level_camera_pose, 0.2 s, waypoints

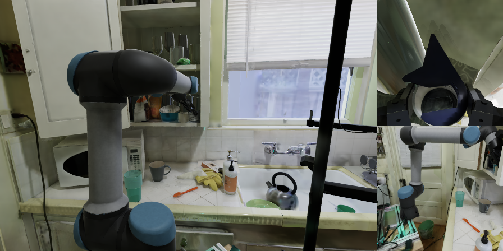R 23 158 1044, 59 77 23, 36 0 -93, 48. Camera 573, 0 22 98, 100 2 0
R506540511559577523536500407048

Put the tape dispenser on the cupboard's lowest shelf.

R506541511559578523536500407058
